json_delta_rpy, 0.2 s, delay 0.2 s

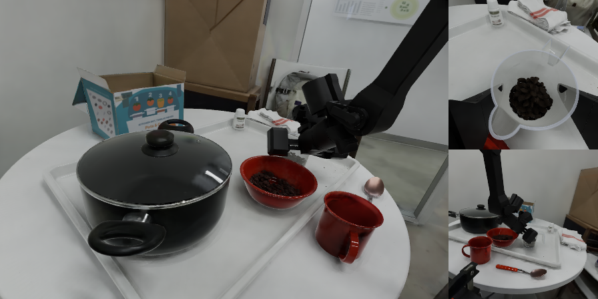R 460 -175 58, 60 -50 -63, -64 -77 -1, 71. Camera 217 367 318, 60 -67 -45, -70 -70 11

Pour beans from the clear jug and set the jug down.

{"arm": {"position": {"x": -1.7, "y": 0.3, "z": 16.7}, "grip": 0.35}}
